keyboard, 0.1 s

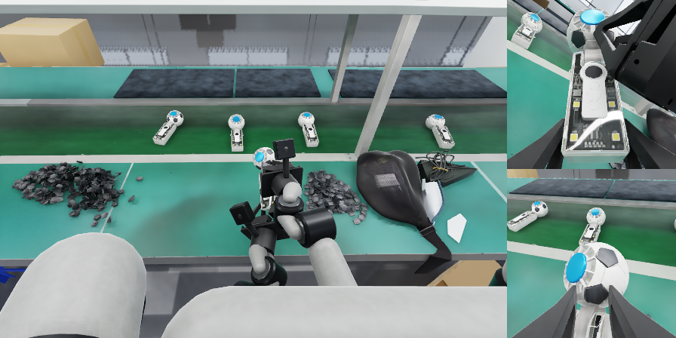R 42 461 466, -30 25 92, 95 6 30, 26. L 46 521 386, 19 -1 98, 79 -59 -16, 45. Base. Camera 615, 0 72 70, 100 -1 0

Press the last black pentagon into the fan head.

R> s1 z2 L> x45
